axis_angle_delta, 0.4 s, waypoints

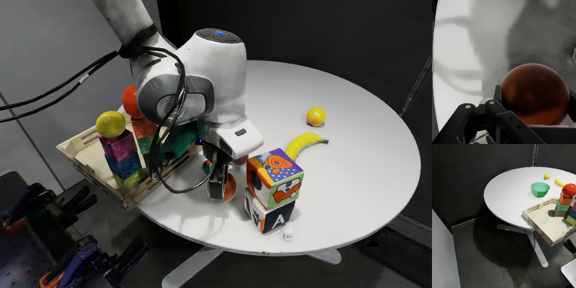R 482 -212 33, 0 0 -100, 88 48 1, 69. Camera 190 -448 487, 58 50 -65, 63 -77 -3

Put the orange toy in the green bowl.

position: -0.2 0.3 0.8; rotation: 0.25 0.90 0.36 1.1; gripper: 2.8
